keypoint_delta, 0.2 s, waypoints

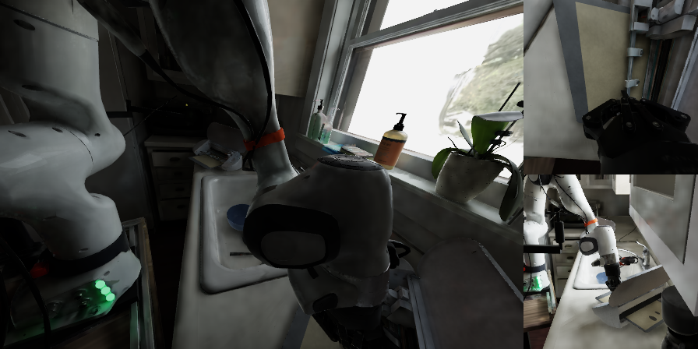R 198 382 127, 25 95 -17, 80 -30 -52, 0. Camera 441, 5 42 91, 99 -11 0

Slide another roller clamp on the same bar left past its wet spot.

R517503516495501502502498497
